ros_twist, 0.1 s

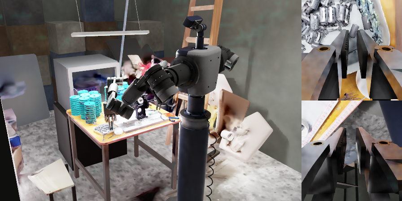R 354 -123 109, -20 50 -84, -93 -36 0, 12. L 568 148 -1, 0 1 -100, -51 -86 -1, 10. Camera -710 1447 860, 55 -76 -34, -81 -58 0

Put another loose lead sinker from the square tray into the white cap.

right_twist: {linear: {x: 0.000, y: 0.000, z: 0.000}, angular: {x: 0.00, y: 0.00, z: 0.00}}
right_gripper: {position: 0.013}
left_twist: {linear: {x: -0.002, y: -0.002, z: 0.087}, angular: {x: 0.00, y: 0.00, z: 0.00}}
left_gripper: {position: 0.007}
